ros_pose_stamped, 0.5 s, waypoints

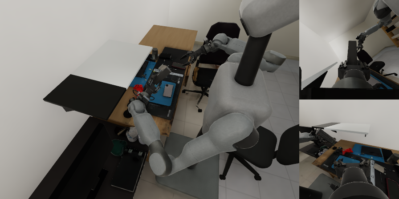R 304 -446 288, 75 32 -57, 40 -92 1, 89. L 420 -184 296, -21 -97 12, -82 11 -56, 50. Camera 229 561 963, 22 -61 -76, -94 -33 0
right_pose: {position: {x: 0.3036, y: -0.4463, z: 0.2880}, orientation: {x: -0.868, y: -0.182, z: -0.453, w: 0.091}}
right_gripper: {position: 0.0894}
left_pose: {position: {x: 0.4199, y: -0.1838, z: 0.2964}, orientation: {x: 0.245, y: -0.617, z: 0.622, w: 0.415}}
left_gripper: {position: 0.0495}

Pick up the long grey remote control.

right_pose: {position: {x: 0.3094, y: -0.4398, z: 0.2911}, orientation: {x: -0.861, y: -0.196, z: -0.460, w: 0.094}}
left_pose: {position: {x: 0.4210, y: -0.1836, z: 0.3000}, orientation: {x: 0.242, y: -0.616, z: 0.625, w: 0.415}}
left_gripper: {position: 0.0062}
